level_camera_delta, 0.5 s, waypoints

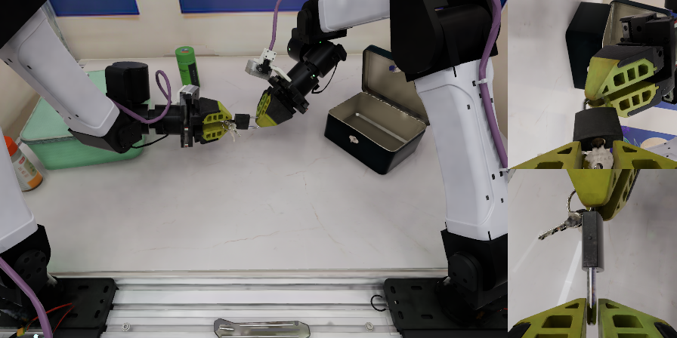R 5 389 485, -71 57 -40, -26 31 91, 4. L -64 377 473, 96 19 18, 17 -98 13, 16. Camera 477, -2 74 67, 100 3 0

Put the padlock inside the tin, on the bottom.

R474484494501497511496 L506504496482497495484
